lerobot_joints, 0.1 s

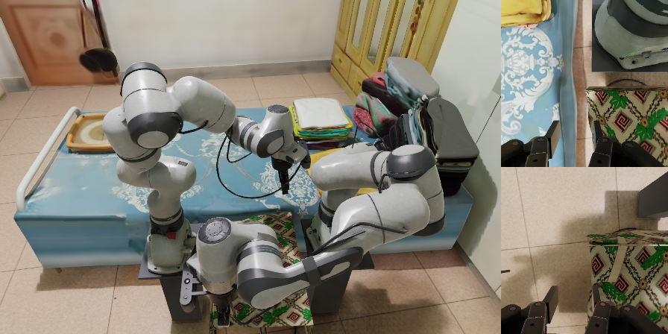R joints 29 -60 91 -120 65 105 2, -384 94 172, 0 0 -100, 100 0 0, 42. L joints -13 -23 -66 -150 -38 141 40, 99 -130 173, -1 -13 -99, -100 1 1, 42. Camera -832 47 1070, 76 -4 -65, -5 -100 0
{"right_j1.pos": 29.3, "right_j2.pos": -60.2, "right_j3.pos": 91.3, "right_j4.pos": -119.9, "right_j5.pos": 65.0, "right_j6.pos": 105.0, "right_j7.pos": 1.8, "right_grip.pos": 47, "left_j1.pos": -13.0, "left_j2.pos": -23.5, "left_j3.pos": -66.5, "left_j4.pos": -149.9, "left_j5.pos": -37.7, "left_j6.pos": 141.3, "left_j7.pos": 40.1, "left_grip.pos": 47}

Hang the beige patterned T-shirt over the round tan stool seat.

{"right_j1.pos": 29.4, "right_j2.pos": -60.2, "right_j3.pos": 91.0, "right_j4.pos": -119.5, "right_j5.pos": 64.6, "right_j6.pos": 104.4, "right_j7.pos": 2.4, "right_grip.pos": 48, "left_j1.pos": -13.5, "left_j2.pos": -24.1, "left_j3.pos": -65.4, "left_j4.pos": -149.5, "left_j5.pos": -37.7, "left_j6.pos": 140.1, "left_j7.pos": 40.3, "left_grip.pos": 48}
